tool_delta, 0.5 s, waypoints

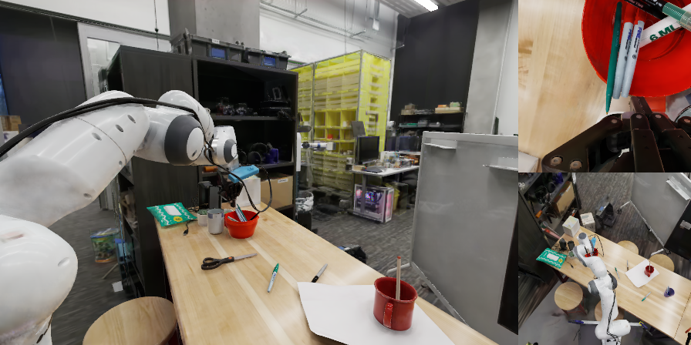R -115 344 1047, 7 98 17, -69 17 -70, 1. Camera 460, 0 19 98, 100 0 0

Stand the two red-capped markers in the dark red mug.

R497496510501499497501
